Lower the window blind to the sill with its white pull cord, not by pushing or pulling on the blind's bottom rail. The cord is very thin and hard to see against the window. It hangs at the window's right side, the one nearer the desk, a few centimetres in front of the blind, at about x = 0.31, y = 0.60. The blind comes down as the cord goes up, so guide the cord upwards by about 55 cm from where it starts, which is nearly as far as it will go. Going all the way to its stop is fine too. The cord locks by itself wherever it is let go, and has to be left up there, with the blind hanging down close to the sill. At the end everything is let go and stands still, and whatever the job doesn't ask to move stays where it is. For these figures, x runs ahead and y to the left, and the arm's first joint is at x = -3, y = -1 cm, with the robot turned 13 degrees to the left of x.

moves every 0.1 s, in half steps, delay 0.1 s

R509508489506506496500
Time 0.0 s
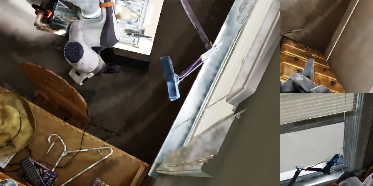C580 R475900344523597502597477498088e456817461

R517516475513510490500
R527526457522516485500
R531528448525520482500
R535526448525520482500
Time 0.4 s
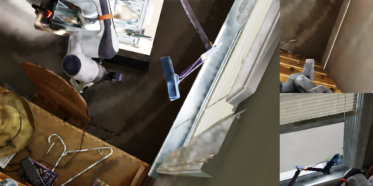C580 R480904339531595510595471486088e455814449

R535526450523520482500
R536526452525520482500
R534528451525522482500
R536526450525522482500
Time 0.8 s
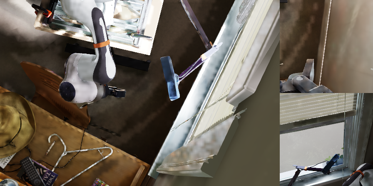C580 R487911329545587521586464465088e455814428

R536526450523520482500
R537526453525520482500
R538528451525520482500
R538526451523520482500
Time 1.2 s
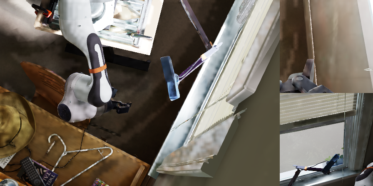C580 R495918319560575528574462445088e454817410

R538526451524522480500
R539526454526522481500
R539528454525520482500
R542528453525520482500
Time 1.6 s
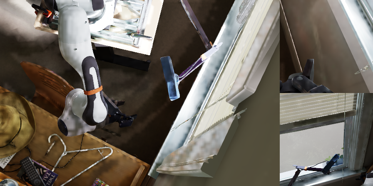C580 R503924310574560530559464427088e453824394

R543526455523520482500
R542528457523520482500
R544526458525522482500
R550526460525522482500
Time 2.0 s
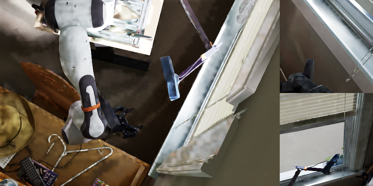C580 R512930301585545527542473413088e453833382

R549528462523522482500
R550528465523520482500
R547526470522520483500
R530514480513512490500
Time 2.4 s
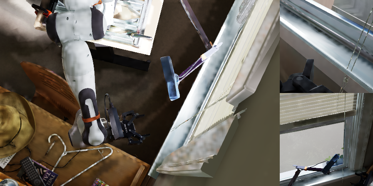C580 R523937294594528520525485404088e453841374

R525510487509510493500
R527506488512510492500
R530514491512510492500
R523516492508508492500
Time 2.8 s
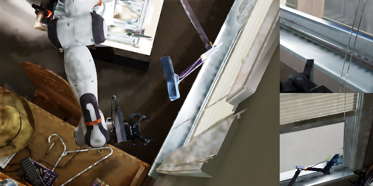C580 R529939292597521515517493402088e453845371

R515504491506508496500
R513502495506506496500
R514504497506506496500
R514506497504506495500
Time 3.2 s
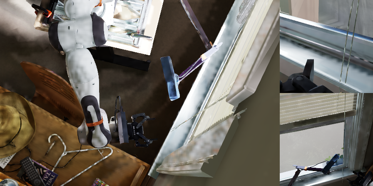C580 R533941291598517511512498401088e454847369

R512506497503504497500
R512504498503504497500
R508502497
hold
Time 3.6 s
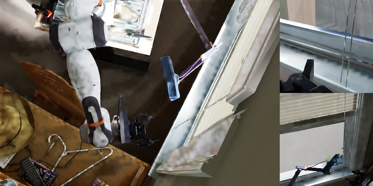C580 R535942291599514509509500400088e454848369

hold
hold
R527504498500500500487
R550506500500500500487
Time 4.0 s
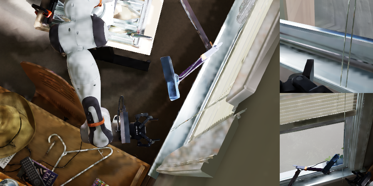C580 R536942291599514509509500400087e454848368

R555510499500500500489
R539508499500500500482
R523502497500502500482
R522504499500500500483
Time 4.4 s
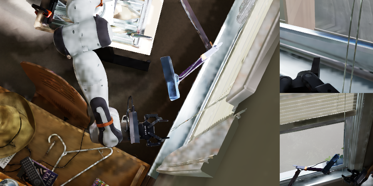C580 R545943291599514509509500400071e458850368

R524504499500500500490
R520504500
R512502498
R512502498500500500487
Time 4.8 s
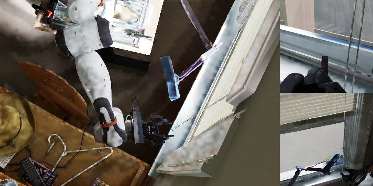C580 R549944291599514509509500400057e459851367

R513502499500500500487
R515504500500500500489
R511502500
R505502498500500500460
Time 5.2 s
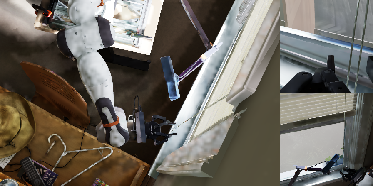C580 R552944292599514509509500400044e460851367

R502500496500500500460
R501502498500500500460
R500500500500500500469
R500500500500500500478
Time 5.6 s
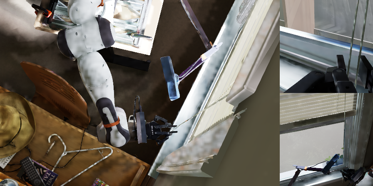C580 R552944291599514509509500400018e460851367

R500500500500500500487
R501500498500502500494
R501500498500502500494
R501476498500502500494
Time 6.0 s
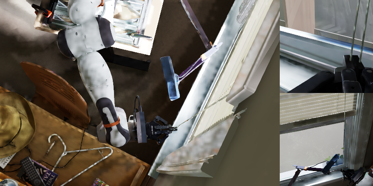C580 R552944292599514509509500400006e460851367

R501452498
R501406498
R501380498
R501372498
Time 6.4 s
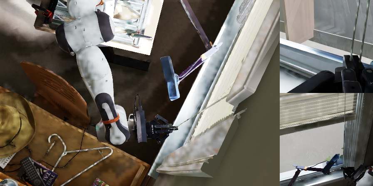C580 R552932292599514508508500400006e460844372

R501378498
R501382498
R501380498
R502378496
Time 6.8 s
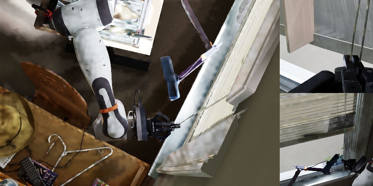C580 R552907292599514508508500400006e459833383

R502378496
R503380497
R503380497
R503382497
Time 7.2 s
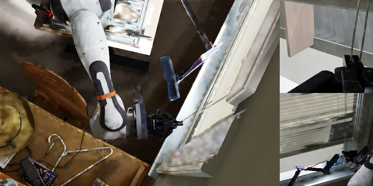C580 R552882291599514508508500400006e459826392

R503382497
R503382497
R503380497
R503382497
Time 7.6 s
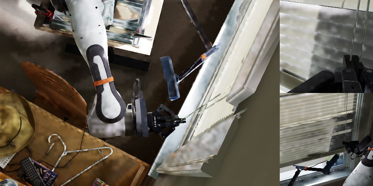C580 R552858291599514508508500400006e459822399

R503382497
R503382497
R503382497
R503384497
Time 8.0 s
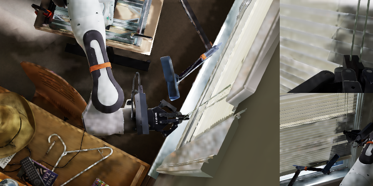C580 R552833291599514508508500400006e459820402

R503384497
R503404497
R503424497
R505452498
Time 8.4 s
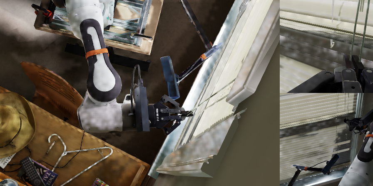C580 R552811291599514508508500400006e459821402

R506462496
R504482495
R506496496
R506504496
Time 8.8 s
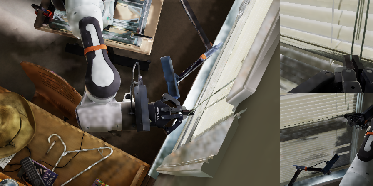C580 R552804291599514508508500400006e459822400

R506504496
R506504496
R506504496
R506504496
R506504496
R506504496
R506504496
R506504496
R506504496
R506504496
R503504497500500500521
R503504497500500500521
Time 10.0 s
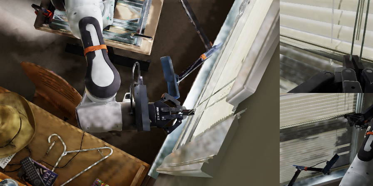C580 R552804291599514508508500400007e459822399

R500504496500500500533
R493500501500498500523
R461498501500498500540
R440500498502498501537
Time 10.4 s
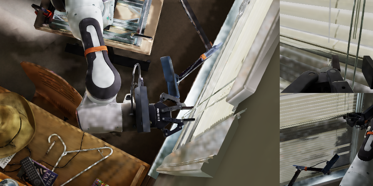C580 R552804290599513508508500400038e459822399

R435500499500500500528
R455500505500498500537
R470502505499498502529
R469502502499500502520
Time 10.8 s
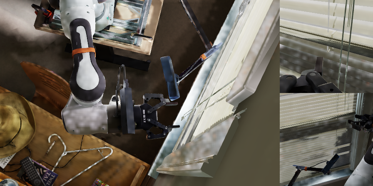C580 R541804289599513508508500400072e456822399

R471500501500500500511
R481500505
R482502506
R481502505
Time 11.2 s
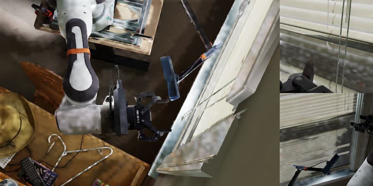C580 R536804289599513508508500400088e455822399

R481500505
R483500504
R488500503
R491500505
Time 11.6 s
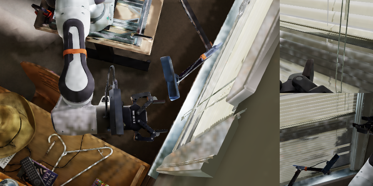C580 R534804289599513508508500400088e454821399

R496500505
R496500505
R496500505
R496500505
R497500503
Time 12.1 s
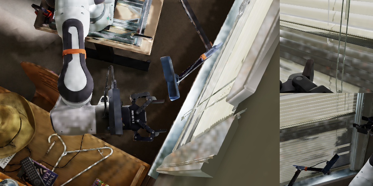C580 R533804289599513508508500400088e454821399

hold
hold
hold
hold
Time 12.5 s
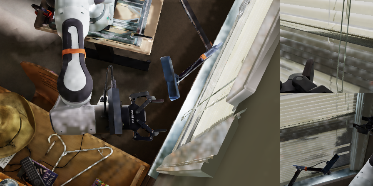C580 R533804289599513508508500400088e454821400

hold
hold
hold
hold
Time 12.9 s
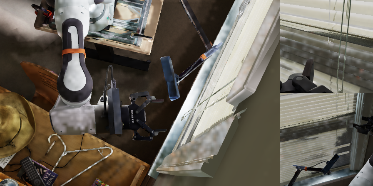C580 R533804289599513508508500400088e454821400

hold
hold
hold
hold
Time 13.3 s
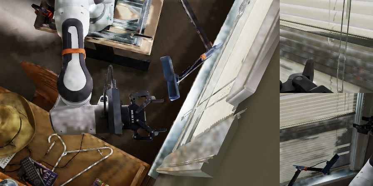C580 R533804289599513508508500400088e454821400

done
